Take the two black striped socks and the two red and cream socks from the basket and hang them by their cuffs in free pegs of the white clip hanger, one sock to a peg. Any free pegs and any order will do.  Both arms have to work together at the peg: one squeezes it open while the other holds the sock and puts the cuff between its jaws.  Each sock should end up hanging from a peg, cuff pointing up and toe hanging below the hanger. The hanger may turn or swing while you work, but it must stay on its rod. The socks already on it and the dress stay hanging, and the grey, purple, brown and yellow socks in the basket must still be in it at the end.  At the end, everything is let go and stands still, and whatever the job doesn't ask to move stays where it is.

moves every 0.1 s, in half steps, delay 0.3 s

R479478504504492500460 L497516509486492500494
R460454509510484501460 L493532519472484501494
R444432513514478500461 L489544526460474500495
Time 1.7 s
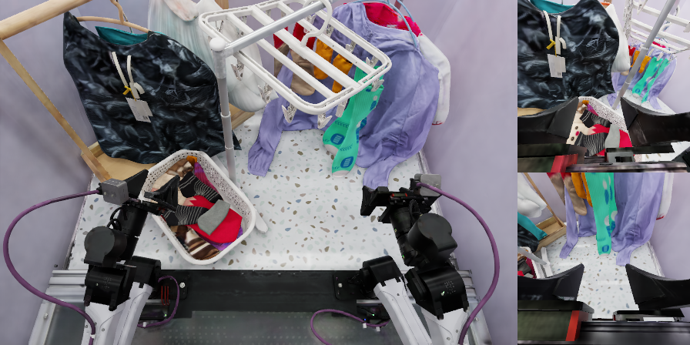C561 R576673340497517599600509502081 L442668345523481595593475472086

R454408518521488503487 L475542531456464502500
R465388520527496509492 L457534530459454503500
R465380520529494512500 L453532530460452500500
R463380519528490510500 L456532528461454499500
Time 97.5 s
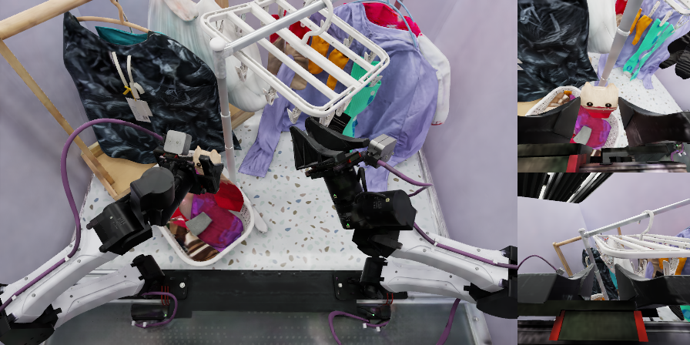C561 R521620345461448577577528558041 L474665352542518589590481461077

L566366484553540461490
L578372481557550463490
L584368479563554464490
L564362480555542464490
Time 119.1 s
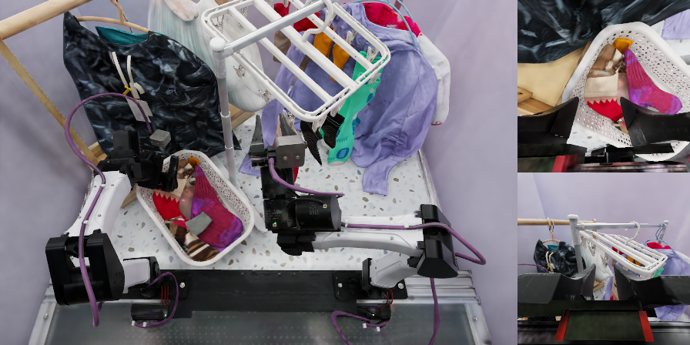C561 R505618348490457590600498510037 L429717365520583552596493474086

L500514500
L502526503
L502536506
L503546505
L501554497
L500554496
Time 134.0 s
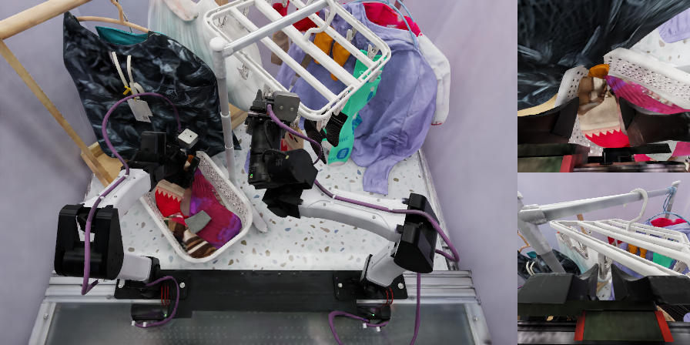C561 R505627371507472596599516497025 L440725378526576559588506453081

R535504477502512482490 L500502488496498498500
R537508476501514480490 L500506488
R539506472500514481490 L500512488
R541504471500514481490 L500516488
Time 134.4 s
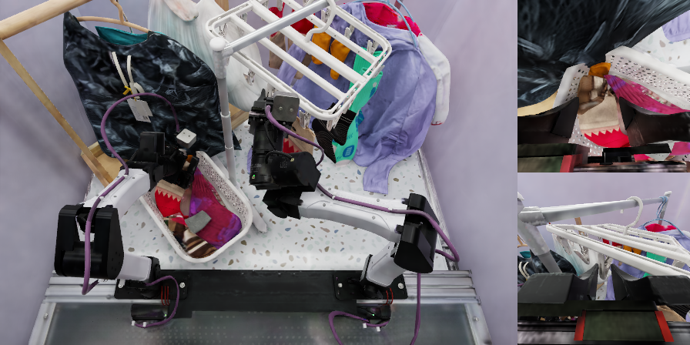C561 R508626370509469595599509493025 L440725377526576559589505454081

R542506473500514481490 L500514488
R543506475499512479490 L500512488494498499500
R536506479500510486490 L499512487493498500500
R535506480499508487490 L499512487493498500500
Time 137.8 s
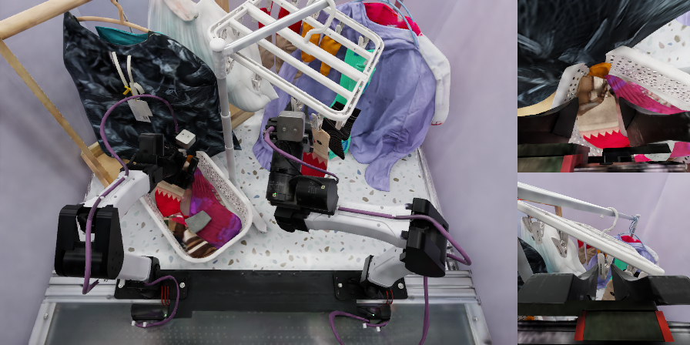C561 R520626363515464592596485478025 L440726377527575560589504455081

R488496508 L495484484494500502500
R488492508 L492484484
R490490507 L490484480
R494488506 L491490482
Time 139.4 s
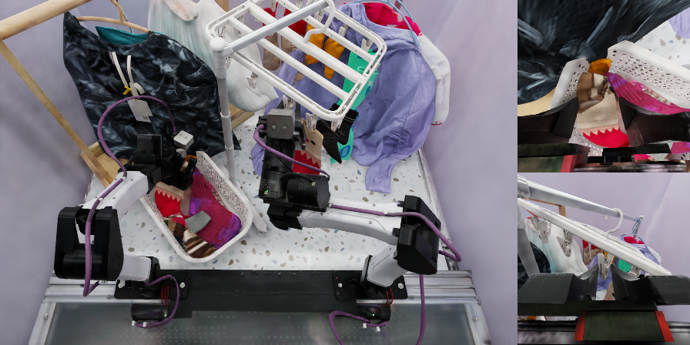C561 R516626364514464592596484479025 L439726376527576559590503456081

L497506488
L497506488
L497506488
L497506488
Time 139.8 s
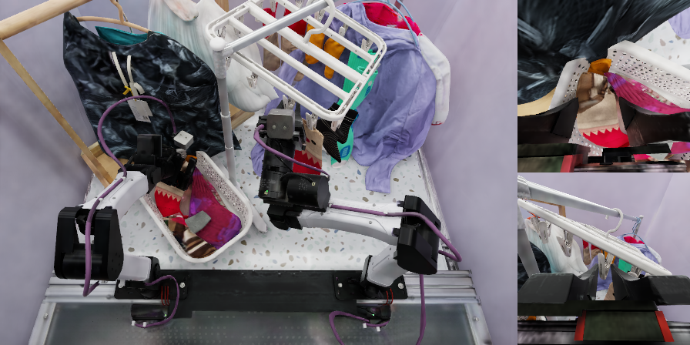C561 R516626364514464592596484479025 L439726376527576559590503456081

L497506488
L497506488
R497500502 L497506488497502502491
R493500504 L497506488497502502491
R487502506 L495506489497500502484
R482502509 L492504491496500505489
R479504511 L490504492496498505492
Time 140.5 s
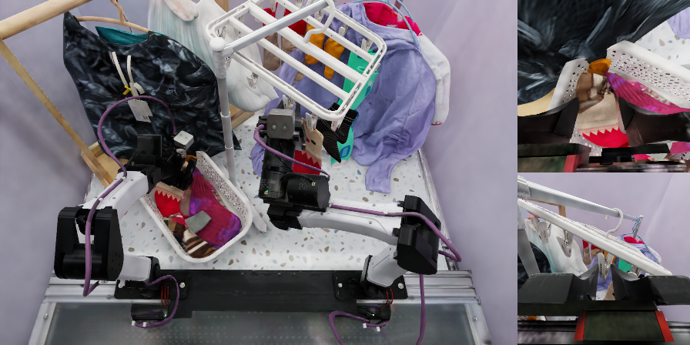C561 R516626364514464592597484479025 L440727376529576558589501454072

R478506514 L489506490496498505500
R483508511 L490506492496498505500
R488508508 L492506491496498505500
R492508505 L496502493
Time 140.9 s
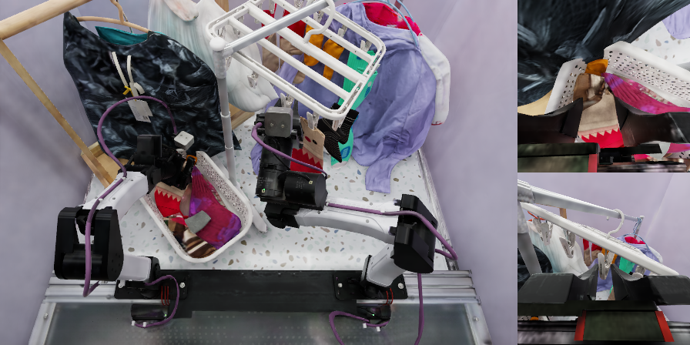C561 R514625365514464592597486479025 L440727376529576558589501454063

R492506505 L500498496
R492506505 L502498496
R491506504 L503496498
R492506503 L503496498
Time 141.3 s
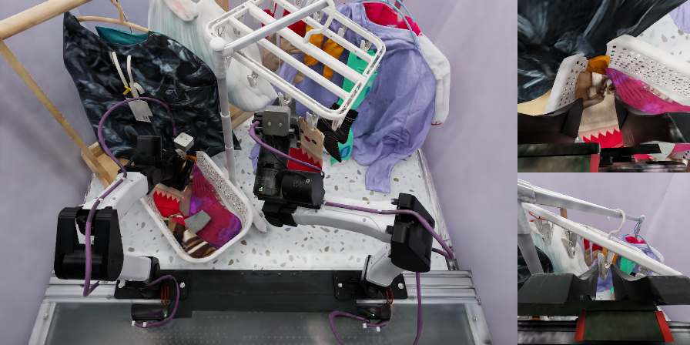C561 R514626365515464592597486479025 L439728375527577558589503455063

R494504502 L503496501
R496502500 L503496501
L504496502
L504496502
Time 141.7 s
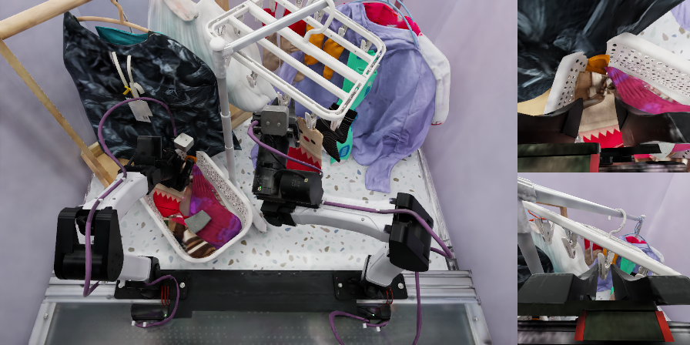C561 R513626366515464592597485479025 L439728374526578557589503455063

L502496503
L502496503
L502496503
L502496503
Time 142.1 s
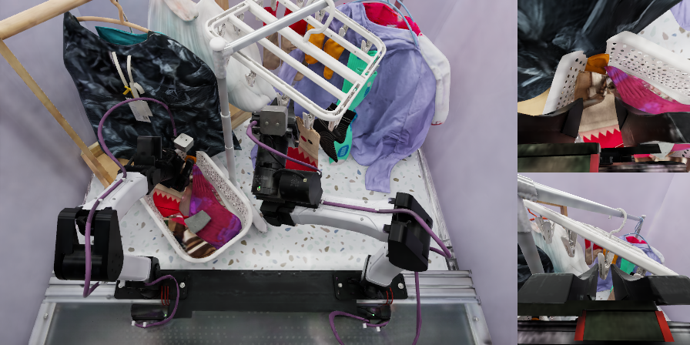C561 R513626366515464592597485479025 L439728374526578557589503455063

L502496503
L502496503
L502496503
R500500500500500500514 L499496498502500499524
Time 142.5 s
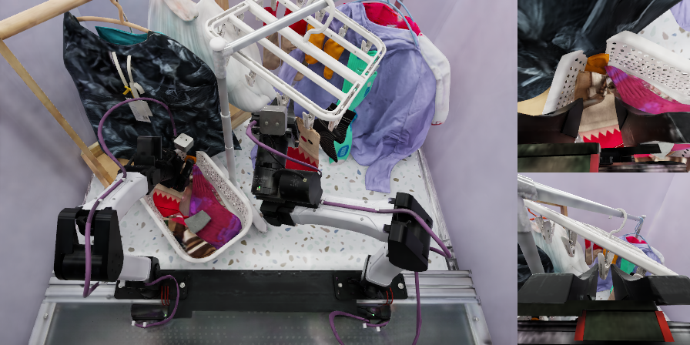C561 R513626366514464592597485479025 L439728374526578557589503455063

R500500500500500500508 L495494496502500499524
R498502501494488502506 L491494494503498501518
R496502500491476504500 L489494498504494500500
R497502499487466506500 L490494499507494500500
R502502496485460510500 L491488508510492501500
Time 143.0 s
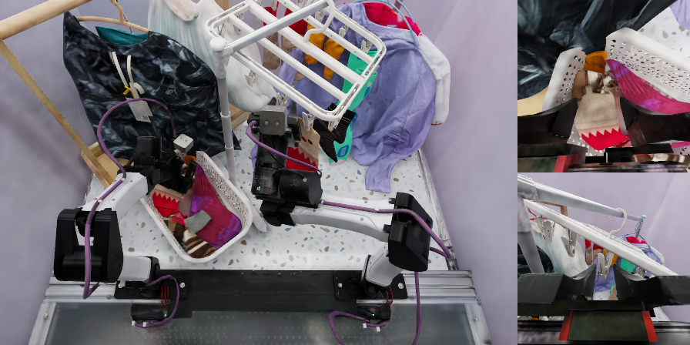C561 R512626366513465593597484481033 L438728372526580555590501456086

R494508499485456510500 L492488513512494500500
R479522501482452505500 L495492518512496500500
R473534503486464500500 L498494518512498500500
R472540504488474496500 L500496522513500501500
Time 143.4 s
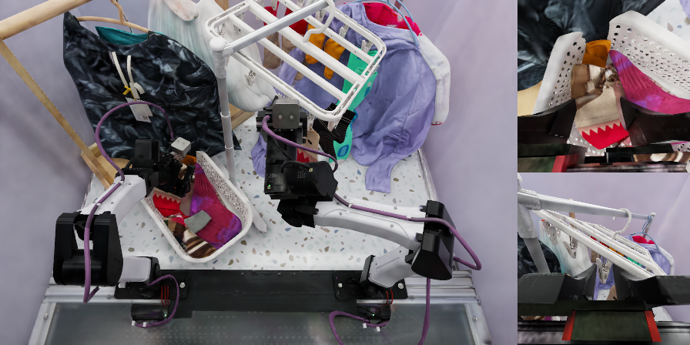C561 R515622365502469595599490495032 L437729370524580554591500459086

R475538502492484495500 L501492523514500500500
R484530501495490496500 L500492526514500500500
R494520499 L502490525514500500500
R500516500 L501490523514500500500
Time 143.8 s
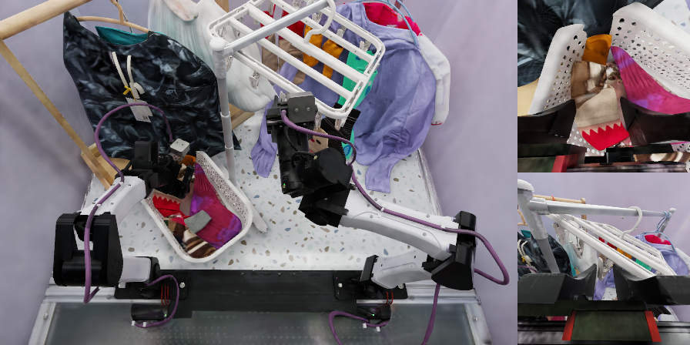C561 R512624366488475596599489509032 L436730369524581554591500460086

R503512501 L501490523514500500500
R506504498 L501488523514500500500
R508496497 L501488523513502501500
R508492497 L501488521510502501500
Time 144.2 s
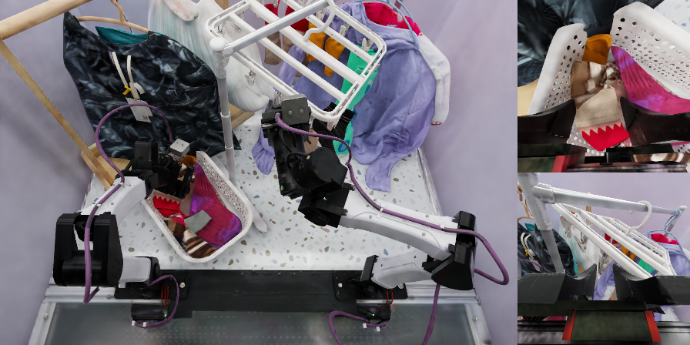C561 R511628366486477596599488512032 L436730369524580555592501460086

R506492498 L502490518507502500500
R502496499 L501492513507502500500
L501494509
L502496506
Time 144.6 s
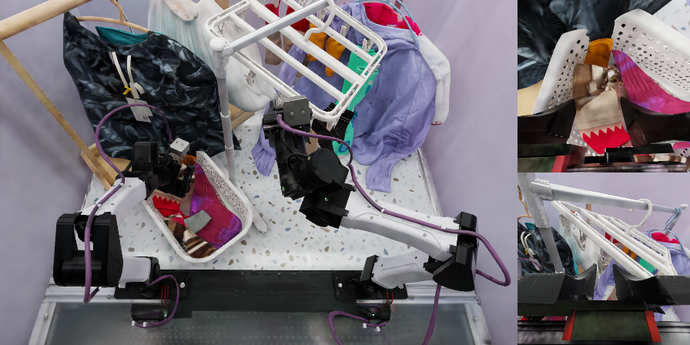C561 R512627366486476596599489512032 L436730371523579557592502460086

hold
hold
hold
hold
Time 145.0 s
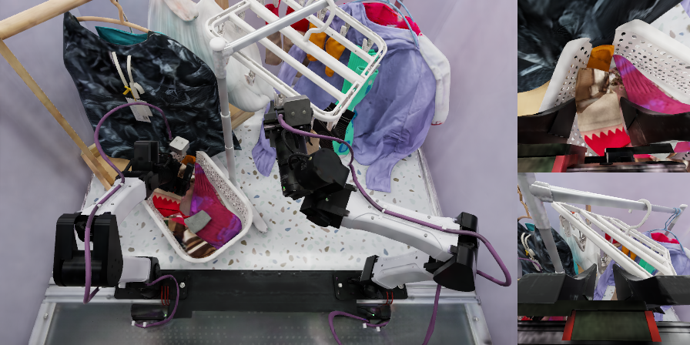C561 R512627366486476596599489512032 L436729372524577559592503460086

hold
hold
hold
hold
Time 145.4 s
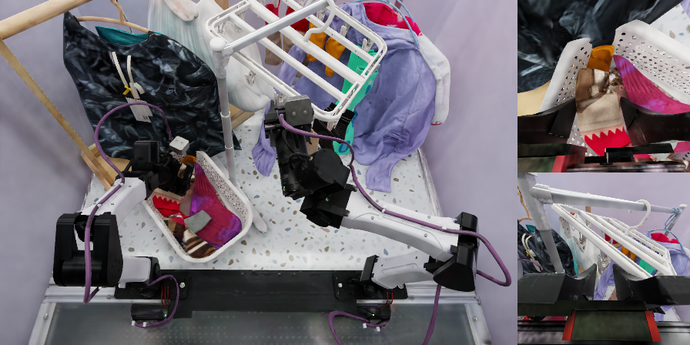C561 R512626366486475596599490512032 L436729372523577559592503460086

hold
hold
hold
R498504504500502500500 L502500499500500500491
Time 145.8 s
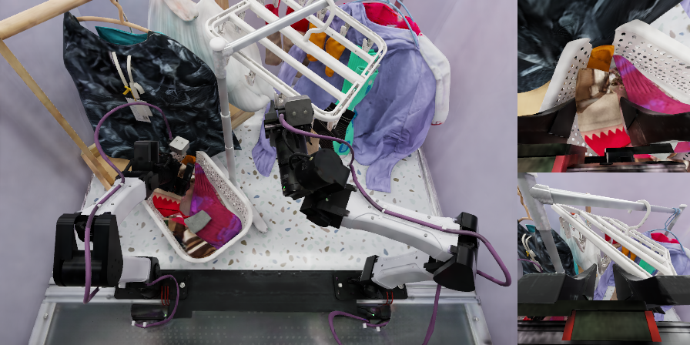C561 R512626366486475596599490512032 L436729372524577559592503460086

R495508508501502502500 L502500499500500500491
R492510510502502503500 L500500500497500499482
R490514511 L499500498500500500482
R493514512 L499500498500500500486
R495512510 L502500499500500500491
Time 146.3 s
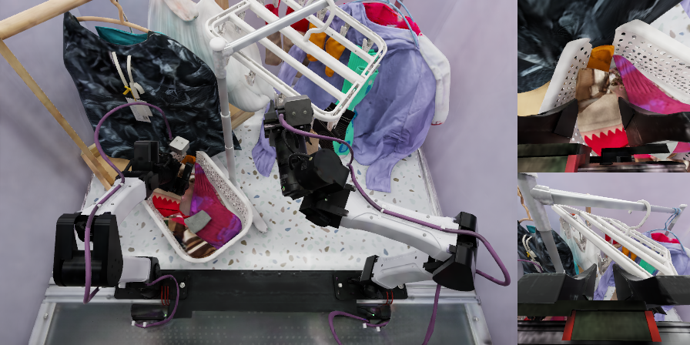C561 R511626366487475596599491512032 L436729372524577559592503460075

R497508509 L502500499500500500491
R497506509 L500500500497500499492
R495506508
R496506505
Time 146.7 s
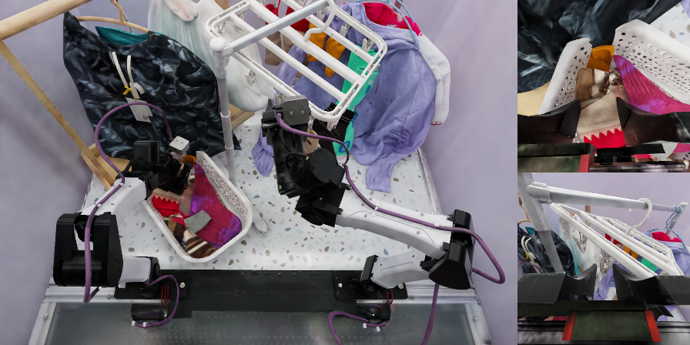C561 R511627367488474596599492510032 L436729372524577559592503460070

R495504503
R494504502
R494504502
R494504502
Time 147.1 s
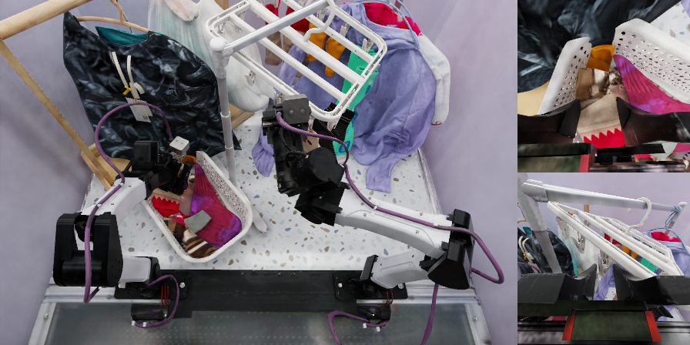C561 R511628368489474596599492510032 L436729372524578559592503460069

R494504502
R496504500
R496504500
R497504499
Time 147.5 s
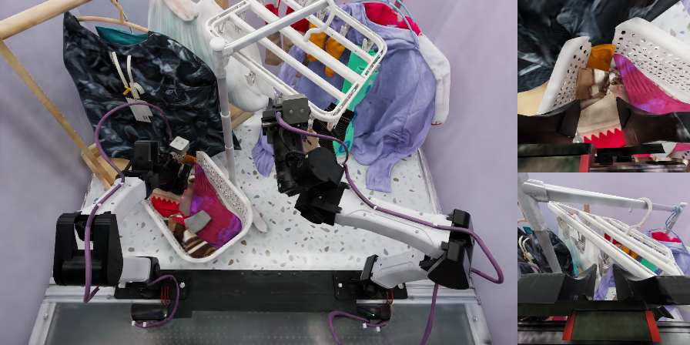C561 R511628368488474596599492510032 L436729372523578558592502460069

R498504501
hold
hold
hold
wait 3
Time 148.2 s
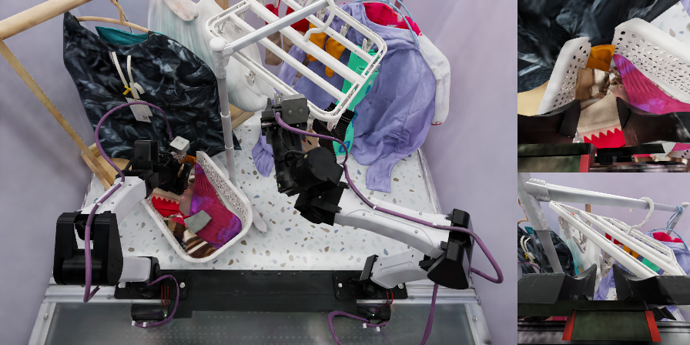C561 R510628368487474596599491511032 L436729372524578558591502460069

hold
R502500499501500502491 L500490500
R502500499501500502491 L500482500504500500490
R502500499501500502482 L500472500
R502494499501500502484 L501466497
R502492499502500503485 L501452497503502498490
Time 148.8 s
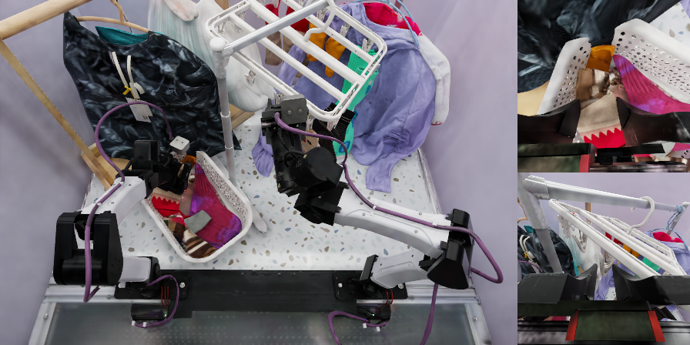C561 R510629368487475596599490511025 L436729372524578558591502460069

R502492499502500503491 L502444496504502495490
R507492496503508501491 L502430492504504495490
R513492494505518497491 L501418487503504493490
R521494491504526495490 L502408484503506493490
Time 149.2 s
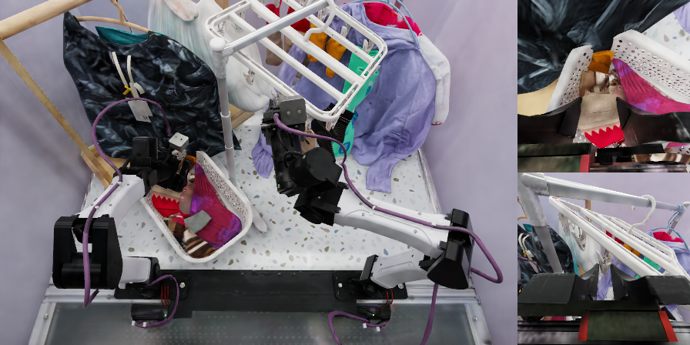C561 R510629368487475596599490511022 L437722373525576559591502459069

R533496488503532493490 L502404482503506493490
R533496485501528494490 L503430479500506496490
R540494484501528494490 L507434470499508491490
R544496483501530494490 L509432466501510487490
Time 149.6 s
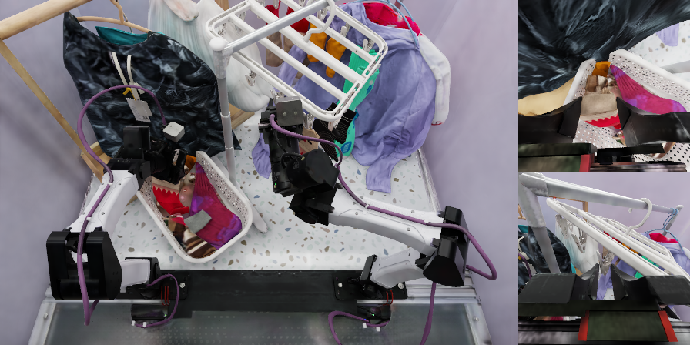C561 R511629368494472596599487502022 L437707374529573562590501457069

R541500486498526494490 L507440467502508489490
R541502486497530492490 L514430462509514485490
R542504484497532492490 L521428455513518480490
R539504487497526495490 L526426448514522474490
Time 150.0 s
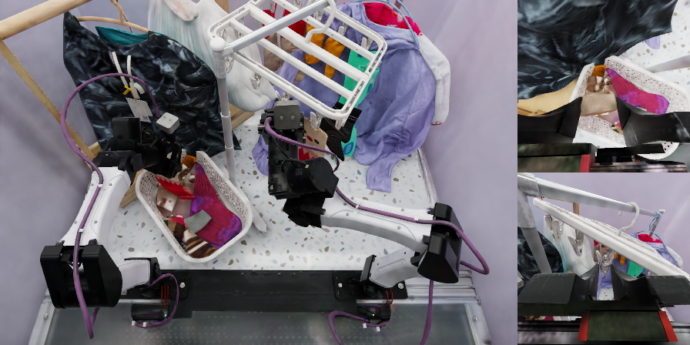C561 R514628367503470595599486493022 L437699372533571563589498455069

R533502488495518496490 L530420447518524472490
R526496488496510498490 L535422447519526471490
R520496490497506499490 L536424446519528471490
R513498491 L531448459512522478490
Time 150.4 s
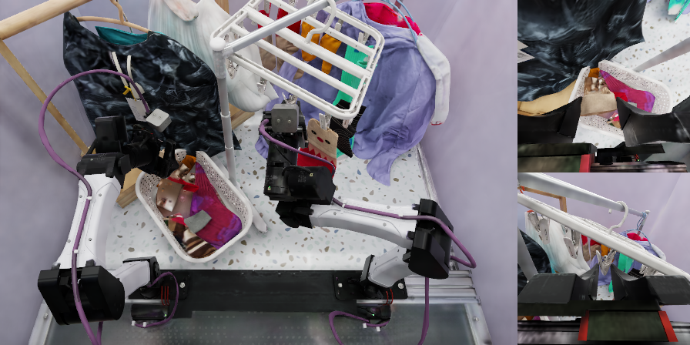C561 R518628366513469594597482481022 L439686367546560566585492448069

R504500495 L530450462512522478490
R496500498 L529456464511520481490
R488500500 L525456462511518481490
R488500500 L522464467510514486490
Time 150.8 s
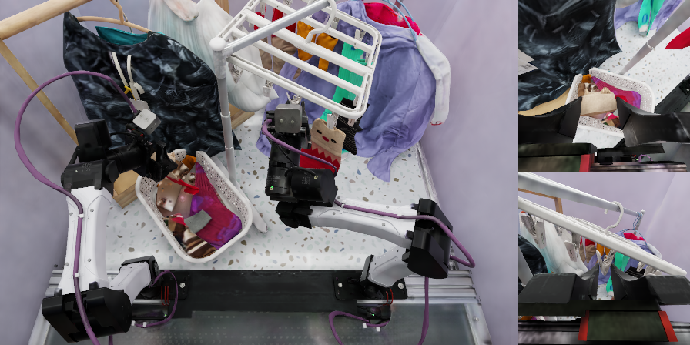C561 R519628366514469594596483480022 L442678362557550565579488440069

R484498501 L519466471508514487490
R486494500 L517474475507512488490
R488490500 L514476477504512488490
R490488499 L516476477505510490490
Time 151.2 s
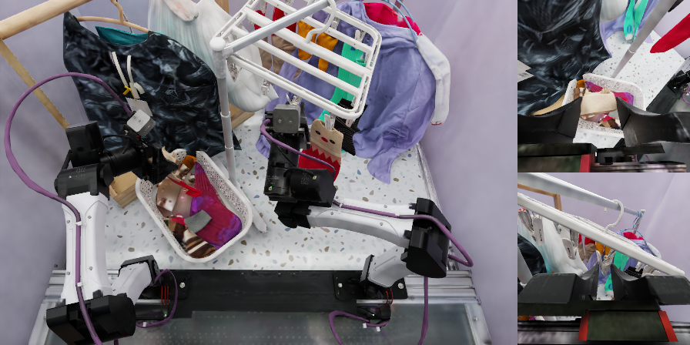C561 R518629366514469594596481479022 L444673359564543564575486435069

R490488499 L516476477505510490490
R490488499 L515478479505510490490
R488490500 L512478478505510490490
R490490499 L511482481505508492490
